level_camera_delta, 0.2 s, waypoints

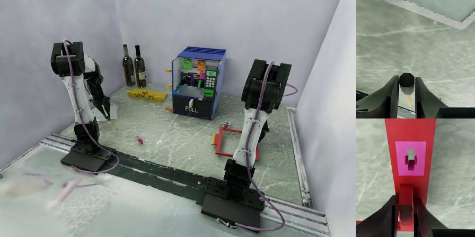R 330 574 629, 4 100 5, 96 -3 -28, 10. L -381 572 844, 13 98 -12, 78 -3 62, 13. Camera 627, 0 58 82, 100 0 0

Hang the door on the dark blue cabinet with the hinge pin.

R475475515517502496490 L523450503511505502487
